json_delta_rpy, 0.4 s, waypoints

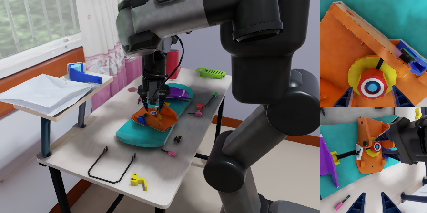R 366 -186 232, -12 64 -75, 15 76 63, 17. L 331 -9 64, 0 0 -100, 89 45 0, 43. Camera -64 816 601, 35 -79 -50, -91 -41 0

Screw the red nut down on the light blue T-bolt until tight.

{"right": {"position": {"x": -0.2, "y": 0.0, "z": -0.1}, "rotation": {"roll": 0.0, "pitch": 0.1, "yaw": 0.0}, "grip": 0.16}, "left": {"position": {"x": -1.6, "y": -1.5, "z": 0.0}, "rotation": {"roll": -0.3, "pitch": 0.5, "yaw": 48.1}, "grip": 0.42}}
